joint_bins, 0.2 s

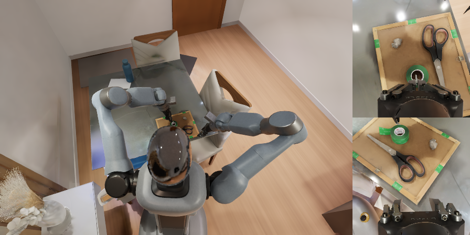R joints 71 44 -128 114 93 -20 -8, 440 -167 58, 23 36 -91, 84 -54 0, 56. L joints 118 77 -62 -85 -89 23 35, 519 34 67, 3 -25 -97, -99 -12 0, 6. Camera -192 -31 1198, 55 3 -83, 4 -100 0

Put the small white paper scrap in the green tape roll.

128 128 128 128 128 128 128 138 129 130 126 129 131 129 129 0
